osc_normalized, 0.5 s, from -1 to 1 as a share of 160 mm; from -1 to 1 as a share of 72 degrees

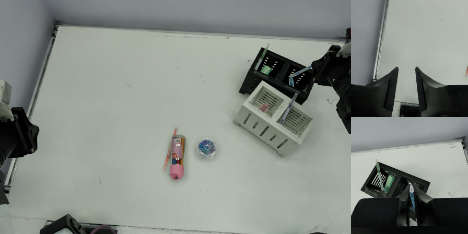R 492 -321 211, 92 5 -38, 1 -99 -12, 7. L 227 395 265, 81 10 -57, 12 -99 1, 33. Camera 20 51 845, 41 2 -91, 6 -100 1

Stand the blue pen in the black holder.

[-0.029, 0.006, -0.059, 0.005, 0.019, -0.001, 0.51, 0.001, 0.000, 0.007, 0.000, -0.002, 0.001, 0.26]
